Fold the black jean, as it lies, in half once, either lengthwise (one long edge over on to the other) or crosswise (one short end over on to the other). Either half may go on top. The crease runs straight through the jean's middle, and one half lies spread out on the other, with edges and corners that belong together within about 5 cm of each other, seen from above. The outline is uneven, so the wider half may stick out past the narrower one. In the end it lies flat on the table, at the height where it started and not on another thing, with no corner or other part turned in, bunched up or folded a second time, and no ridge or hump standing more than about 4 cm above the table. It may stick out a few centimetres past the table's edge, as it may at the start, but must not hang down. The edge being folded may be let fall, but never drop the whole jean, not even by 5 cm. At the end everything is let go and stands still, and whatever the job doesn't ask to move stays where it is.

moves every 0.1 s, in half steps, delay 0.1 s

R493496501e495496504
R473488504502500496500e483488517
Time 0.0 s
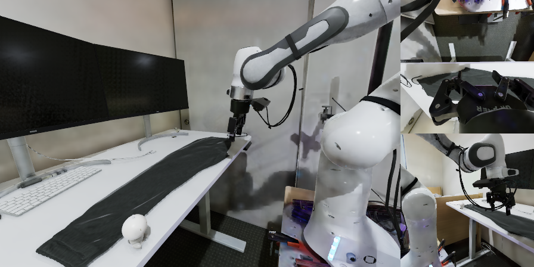C514 R535550419491599514449507414088e624457328

R440476505505500493500e461476535
R394460507507500489500e430462557
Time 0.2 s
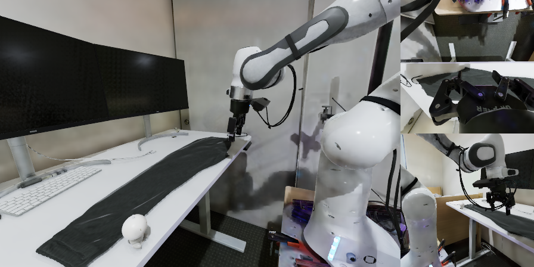C514 R534550419491599514449507414088e623457328

R345452497507498486500e398450578
R297454480507496484500e363446594
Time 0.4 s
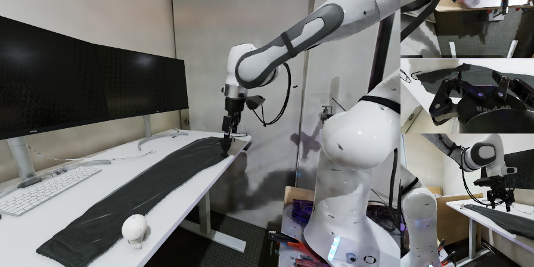C514 R529548418491598516449509414088e622456330

R256464449504494483500e331450603
R222482407503492485500e304462604
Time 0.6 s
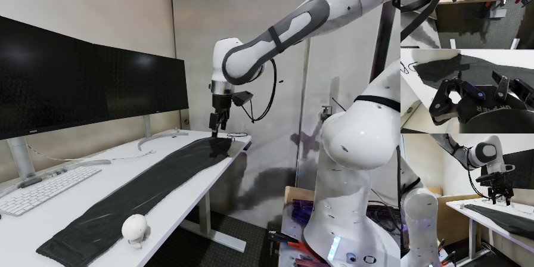C514 R513543415494598519451514414088e613452336

R291496425500496487500e342476578
R282510389497494490500e330492570
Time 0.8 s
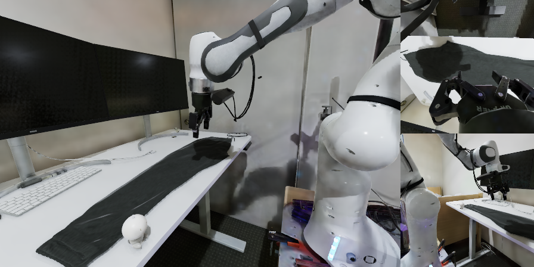C514 R494541407495598521454517413088e602449342

R274520347494492492500e320510557
R323512376495494494500e359512543
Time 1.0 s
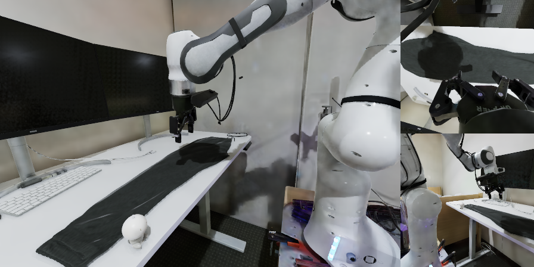C514 R479543399496598520457517411088e591448347

R313526325491494495500e345526534
R314538285485494494500e334542525
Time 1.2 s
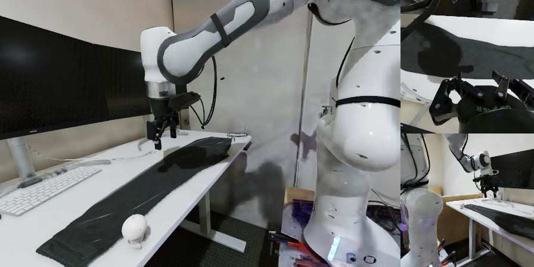C514 R467544388496598519459516410088e583449349

R357528332488496495500e369536517
R362536297485496494500e360550509
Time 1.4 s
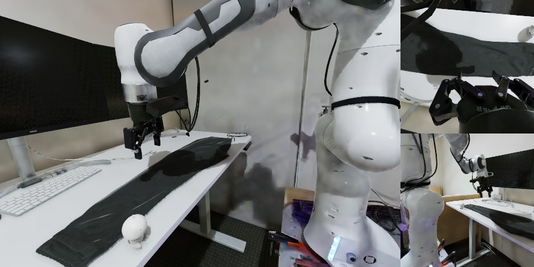C514 R452547370496599516462514408088e571451350

R377540280482496494500e361560500
R386542257479498494500e362570492
